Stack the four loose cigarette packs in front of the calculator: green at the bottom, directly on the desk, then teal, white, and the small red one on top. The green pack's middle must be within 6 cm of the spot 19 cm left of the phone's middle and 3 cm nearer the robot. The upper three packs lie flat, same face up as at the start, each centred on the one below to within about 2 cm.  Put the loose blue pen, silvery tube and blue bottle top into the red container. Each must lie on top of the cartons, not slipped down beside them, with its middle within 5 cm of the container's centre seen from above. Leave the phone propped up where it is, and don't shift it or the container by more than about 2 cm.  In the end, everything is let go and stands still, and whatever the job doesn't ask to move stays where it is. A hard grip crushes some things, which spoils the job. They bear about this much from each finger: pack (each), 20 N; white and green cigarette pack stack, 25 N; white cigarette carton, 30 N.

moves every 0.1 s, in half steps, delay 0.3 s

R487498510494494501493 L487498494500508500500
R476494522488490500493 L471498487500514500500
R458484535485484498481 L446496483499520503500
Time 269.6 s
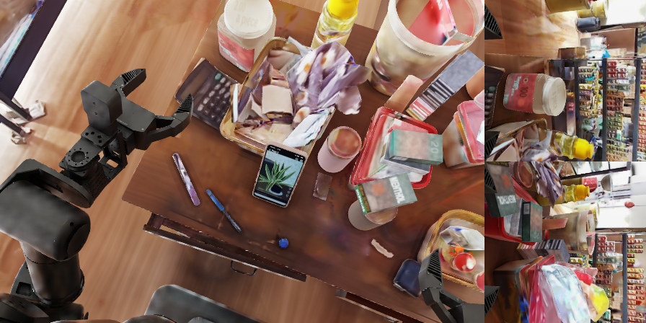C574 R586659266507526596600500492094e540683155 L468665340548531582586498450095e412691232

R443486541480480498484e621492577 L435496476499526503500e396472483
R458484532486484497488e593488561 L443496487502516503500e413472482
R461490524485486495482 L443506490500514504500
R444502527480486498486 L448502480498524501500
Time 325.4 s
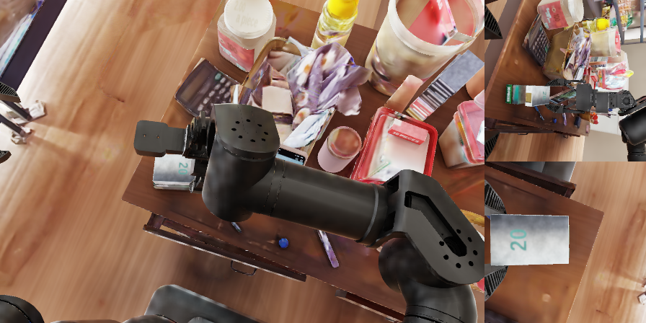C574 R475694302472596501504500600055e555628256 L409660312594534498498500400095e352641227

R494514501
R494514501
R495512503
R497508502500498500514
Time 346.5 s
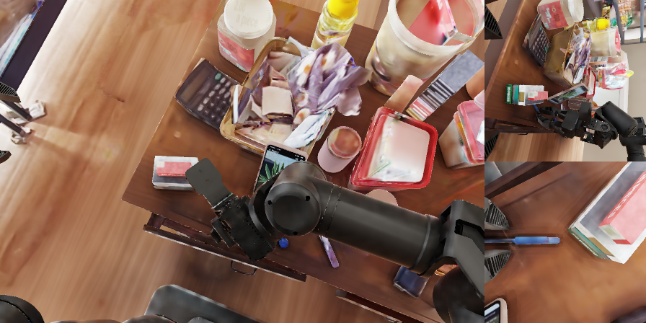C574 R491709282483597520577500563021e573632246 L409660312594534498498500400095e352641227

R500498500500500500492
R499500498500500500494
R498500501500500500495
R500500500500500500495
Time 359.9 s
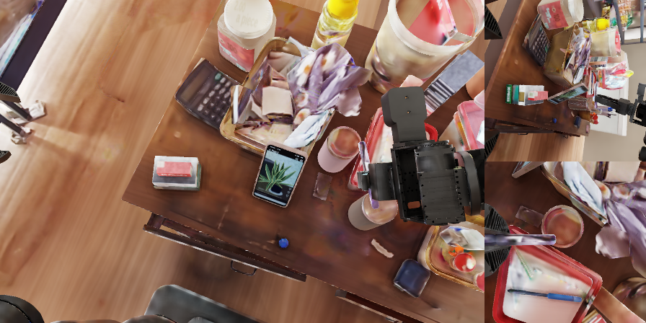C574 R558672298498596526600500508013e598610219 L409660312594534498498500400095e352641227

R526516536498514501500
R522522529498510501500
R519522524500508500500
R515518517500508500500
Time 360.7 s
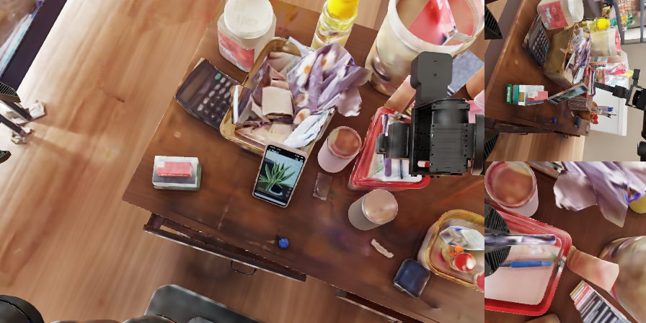C574 R567678310502597526600500492013e595613226 L409660312594534498498500400095e352641227

R499514503
R499512503
R499512503
R500508504
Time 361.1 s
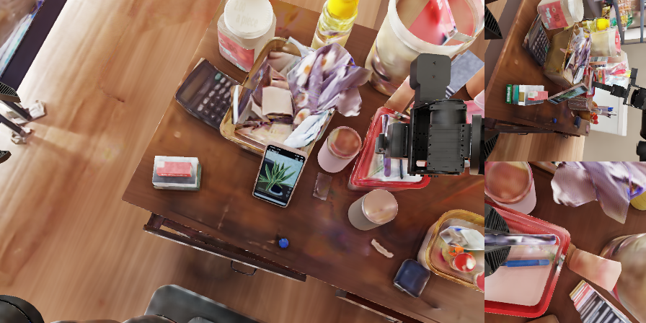C574 R568681311502597526600500492013e595614226 L409660312594534498498500400095e352641227

R499504503501502502514
R499502503501502502513
R500502500500502500510
hold
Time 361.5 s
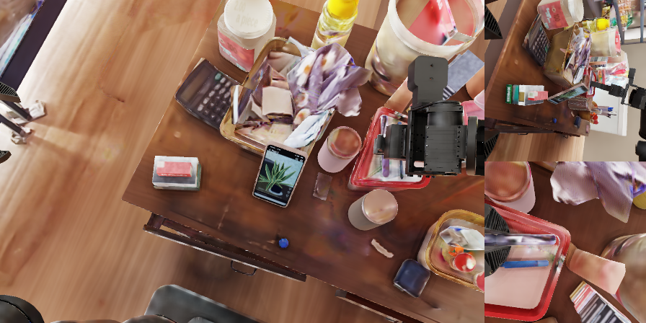C574 R568682311502597526600500492015e594614226 L409660312594534498498500400095e352641227

hold
hold
hold
hold
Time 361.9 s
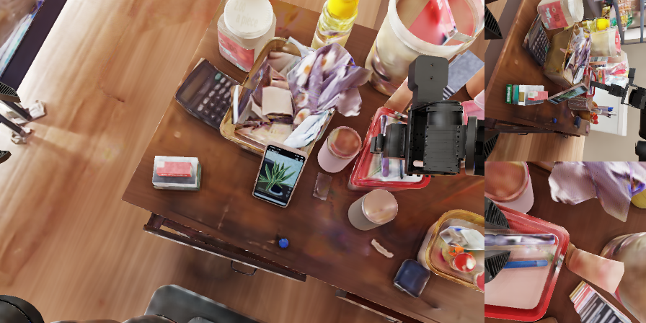C574 R568682311502597526600500491024e595614226 L409660312594534498498500400095e352641227

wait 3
R496478498
R491456493
R473456481
R456470466503498498500
R459484466
R458490465503496501507
R452496459503496501507
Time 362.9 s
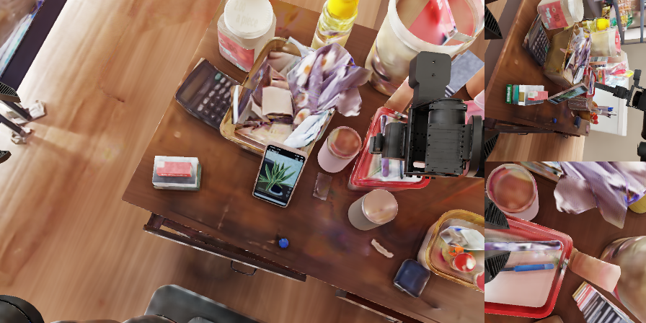C574 R563676307503596526600500490024e596612224 L409660312594534498498500400095e352641227

R443498452503496501505
R460500468
R462508467503496501500
R455514459504496500500
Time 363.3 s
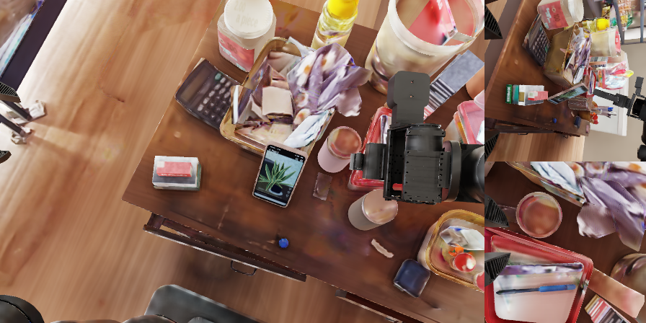C574 R553674299502596528600500492030e598612219 L409660312594534498498500400095e352641227

R446518453504494500500
R449526458504494500500
R453538461e503508493
R455544459502496499500e501508497
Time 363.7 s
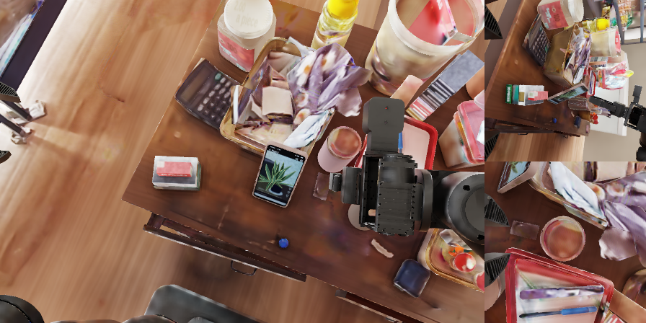C574 R544677291501595530600501494030e600614216 L409660312594534498498500400095e352641227

R469528472
R468530470
R463538466503498501500
R456546454
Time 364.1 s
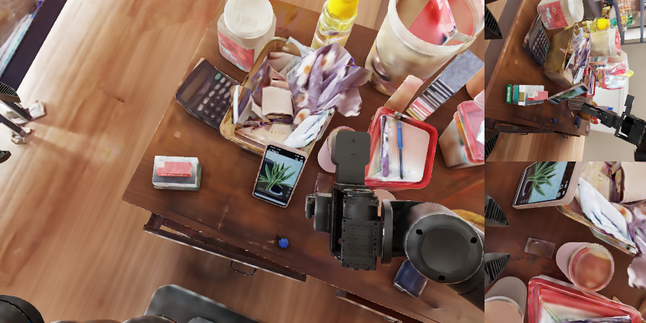C574 R536685283501595532600500496030e600617214 L409660312594534498498500400095e352641227

R469530467
R471528471502498499500
R471530471
R467534464e495510510
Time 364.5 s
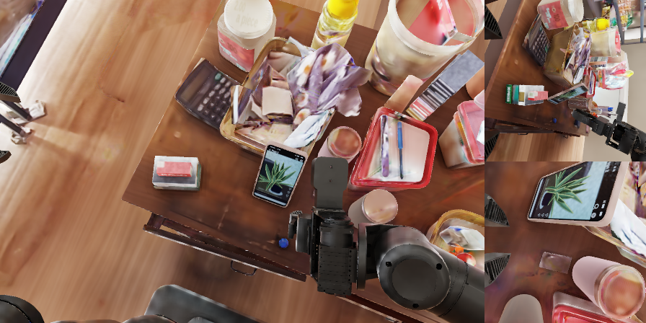C574 R529692277501594533600500497030e600622215 L409660312594534498498500400095e352641227

R475526473e495502510
R481518481
R485514486
R486512488
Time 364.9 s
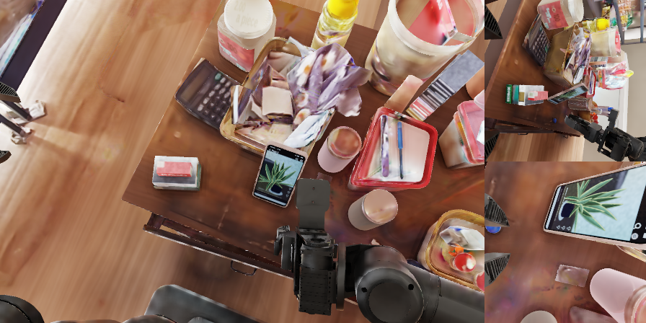C574 R525697271501594534600500497030e599624216 L409660312594534498498500400095e352641227

R488510488
R490508492
R490508492500498500500e498490508
R491508493e497488511
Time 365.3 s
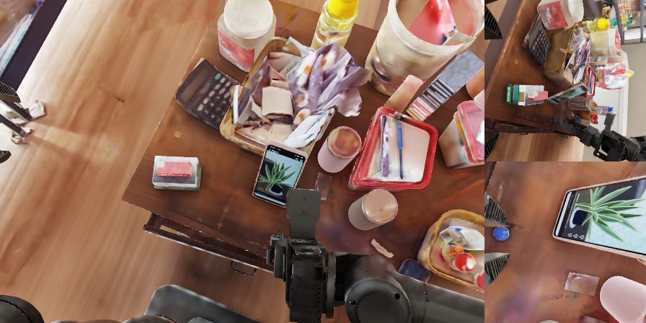C574 R522700269501594534600500497030e599625217 L409660312594534498498500400095e352641227

R492506495
R492504498
R495500499
hold
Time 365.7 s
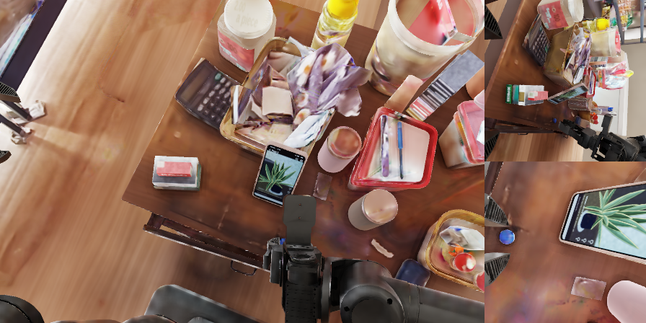C574 R521702267501594534600500497030e598625218 L409660312594534498498500400095e352641227

hold
hold
hold
R499504503
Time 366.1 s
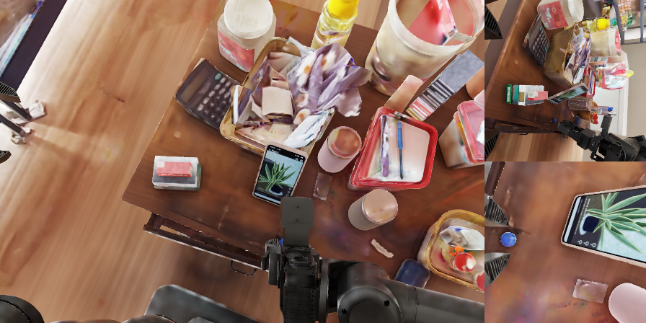C574 R520702267501594534600500498030e598626218 L409660312594534498498500400095e352641227

R499510505
R499512505
R501512506
R501512506
R500512504e498490508
R498512504e498490508
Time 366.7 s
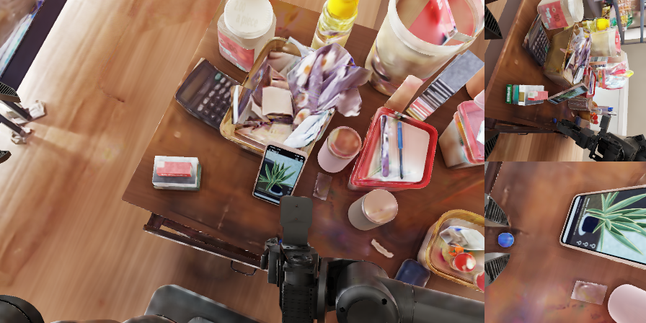C574 R520703268501594534600500498030e598626219 L409660312594534498498500400095e352641227

R502510508
R502510508
R501512506
R499514505
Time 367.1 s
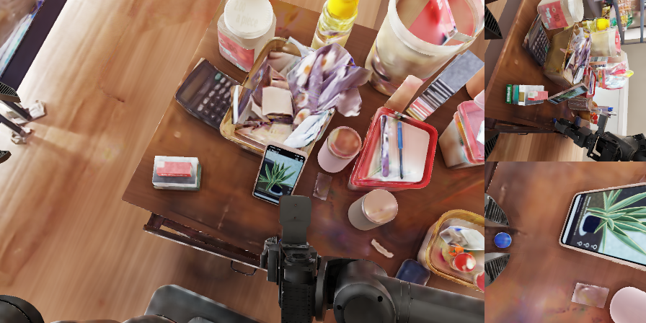C574 R520706269501594534600500498030e597626220 L409660312594534498498500400095e352641227

R500512504
R499510503
R501510502
R500510500e499492505
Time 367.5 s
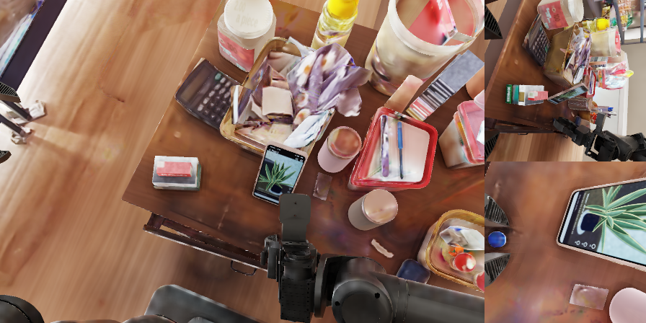C574 R520708270501594534600500498030e597626221 L409660312594534498498500400095e352641227

R500510500e499490505
R499508503
R500500500
R500500500
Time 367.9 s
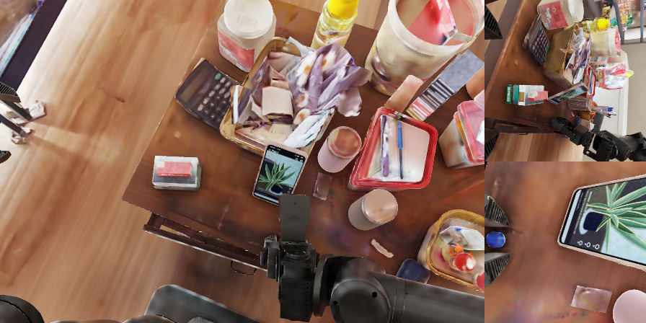C574 R520709270501594534600500498030e596626221 L409660312594534498498500400095e352641227

hold
hold
R501498502
R501496502
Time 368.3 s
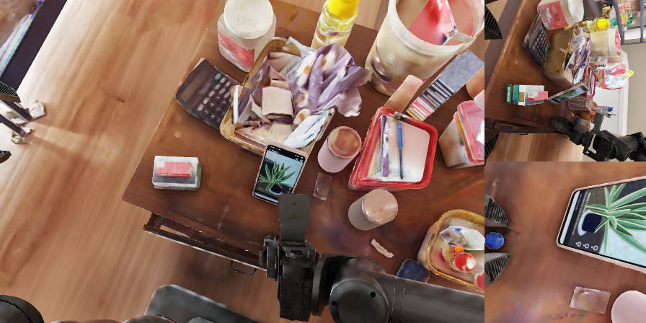C574 R520709270501594534600500498031e596625222 L409660312594534498498500400095e352641227

R501496502502500499494
R501498502502500499494
R498498501501500502488
R497498499501500502488
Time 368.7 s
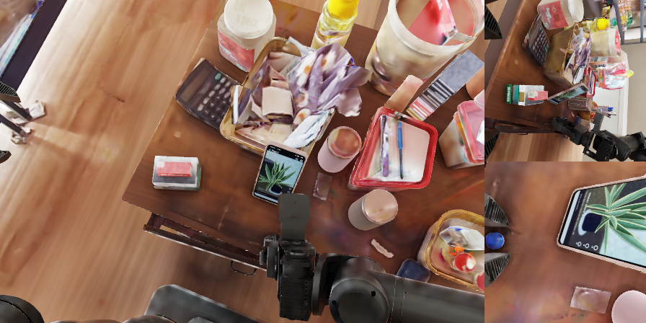C574 R520709270501594534600500498030e596625222 L409660312594534498498500400095e352641227

R500498500500500500488
R500500500500500500489
R500500500500500500490
R500500500500500500494
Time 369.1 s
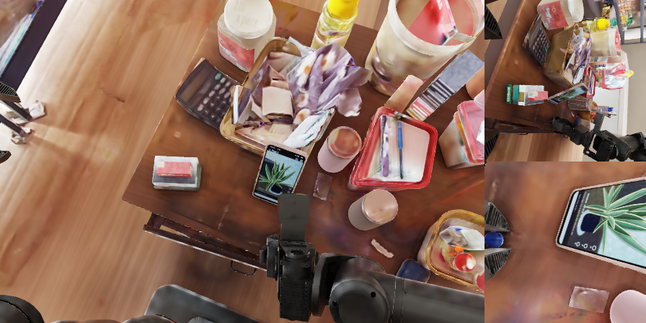C574 R520709270501594534600500498018e596625222 L409660312594534498498500400095e352641227

R500500500500500500494
R500484500500500500494
R500470500500500500504
R499452503
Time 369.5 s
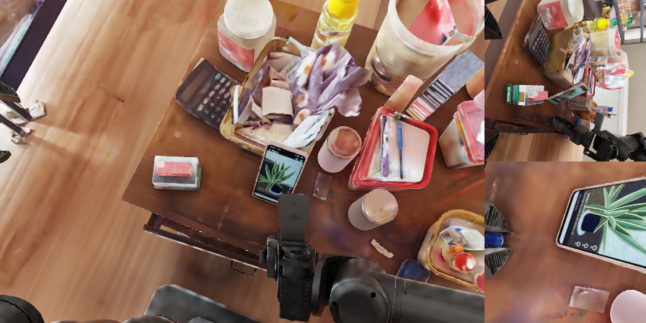C574 R520709270501594534600500498018e596625222 L409660312594534498498500400095e352641227

R501446502
R500464504
R499488503
hold
